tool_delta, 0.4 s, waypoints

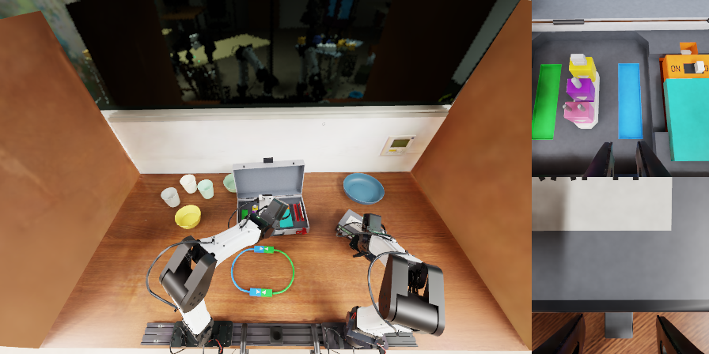R 387 841 356, 26 93 27, 74 -1 -68, 40. L -16 746 463, -4 72 69, 100 -1 7, 15. Camera 878, -2 74 68, 100 2 0

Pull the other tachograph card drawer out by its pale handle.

R501500500500500499467 L500500500500500500499
